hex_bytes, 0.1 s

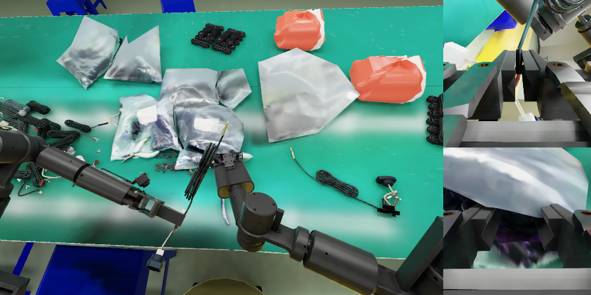R -20 603 333, -18 50 85, 98 0 20, 34. L -117 441 84, 89 29 -36, 21 -94 -25, 6. Camera 635, -4 86 50, 100 4 0

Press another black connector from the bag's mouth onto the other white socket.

7FE7FA8078008008008C1800800800800800800FFF
